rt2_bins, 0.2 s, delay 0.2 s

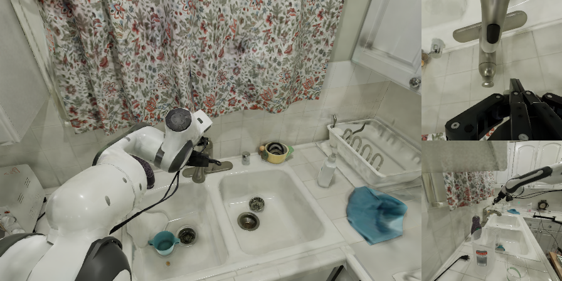R 726 -274 286, 65 -13 -75, 21 98 1, 0. Camera -51 -245 893, 79 -10 -60, -12 -99 0

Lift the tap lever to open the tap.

0 128 128 128 128 128 128 254
